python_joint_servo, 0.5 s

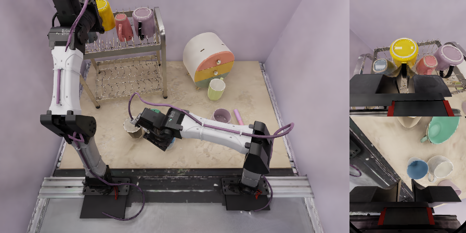R joints 68 105 94 -59 6 7, 156 53 149, 22 27 -94, 86 -50 6, 33. L joints 0 112 139 -39 -1 0, 547 302 439, 97 0 -23, 0 -100 0, 13. Camera -114 10 858, 49 -1 -87, 0 -100 1
right.servo_j([1.188, 1.834, 1.641, -1.036, 0.106, 0.121])
right.gripper.move(0.033)
left.servo_j([-0.007, 1.963, 2.428, -0.684, -0.009, -0.002])
left.gripper.move(0.013)

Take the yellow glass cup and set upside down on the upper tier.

right.servo_j([1.186, 1.852, 1.637, -1.030, 0.104, 0.120])
right.gripper.move(0.034)
left.gripper.move(0.000)
